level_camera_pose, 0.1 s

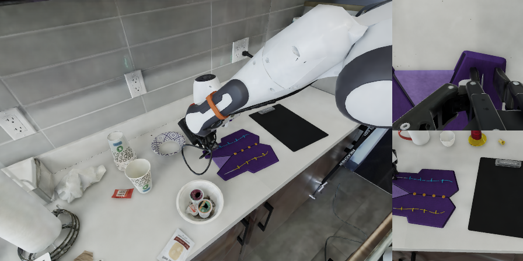R 15 613 574, 1 100 0, -45 0 89, 23. Camera 631, -4 65 76, 100 6 0
R504653393501600500455500589023

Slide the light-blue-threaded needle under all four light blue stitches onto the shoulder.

R504643393500600500455500589022
